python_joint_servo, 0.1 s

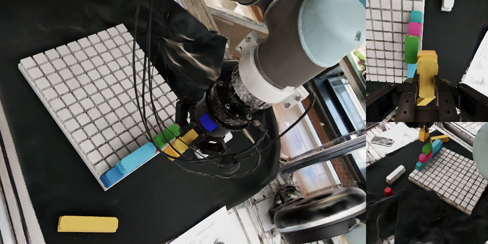R joints -14 -64 55 -80 -90 -123, 675 -59 227, 1 0 -100, 94 34 1, 22. Camera 775 -386 768, -21 52 -83, 40 82 41
arm.servo_j([-0.239, -1.112, 0.954, -1.398, -1.577, -2.140])
arm.gripper.move(0.022)

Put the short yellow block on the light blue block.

arm.servo_j([-0.333, -1.145, 1.023, -1.435, -1.577, -2.156])
arm.gripper.move(0.000)
